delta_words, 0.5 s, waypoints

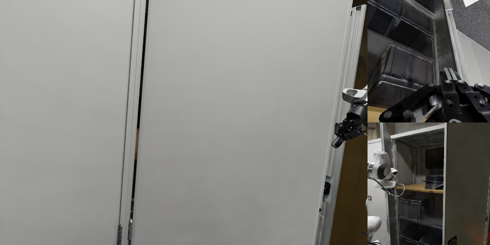R 552 109 835, -53 84 -3, 5 0 -100, 0. Camera 652, 1 9 100, 100 -9 0

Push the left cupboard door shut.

R left 11 down 2 near 97 cw 1 tipleft 1 close 1
